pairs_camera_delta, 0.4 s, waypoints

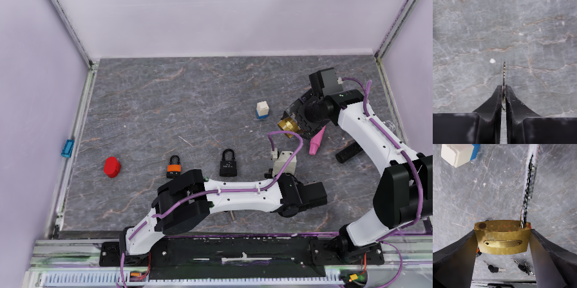R 229 -61 971, -16 4 99, 65 76 7, 57. L 172 132 967, 0 -28 96, 100 1 0, 2. Camera 979, -3 -47 -88

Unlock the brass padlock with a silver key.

R: position x=+0 y=+0 z=+0 rotation rx=+0.0 ry=+0.1 rz=+0.0 grip=-16 | L: position x=+1 y=+32 z=+9 rotation rx=-2.3 ry=+0.5 rz=-0.6 grip=-2
